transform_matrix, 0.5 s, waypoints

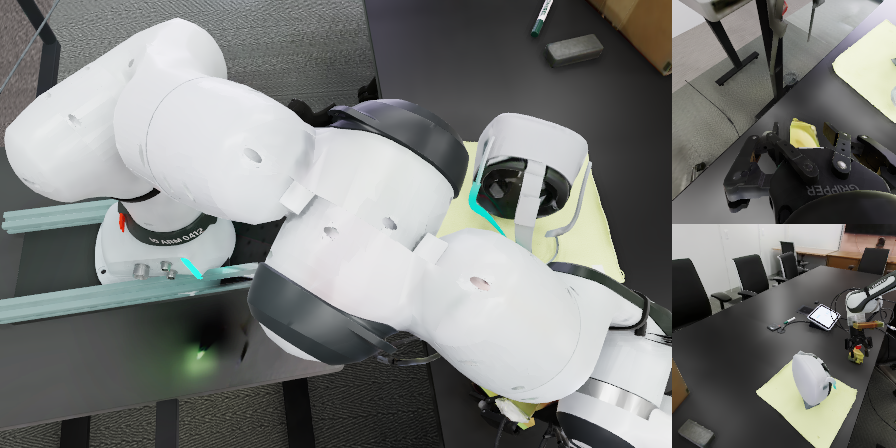R 453 -260 52, -42 45 -79, 73 69 0, 74. Camera 178 -414 955, 6 45 -89, 99 -13 1
matrix: -0.544 0.728 -0.418 0.453 0.574 0.686 0.447 -0.260 0.612 0.003 -0.791 0.052; gripper: 0.074

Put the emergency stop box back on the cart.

matrix: -0.536 0.742 -0.403 0.457 0.596 0.671 0.441 -0.261 0.597 -0.004 -0.802 0.045
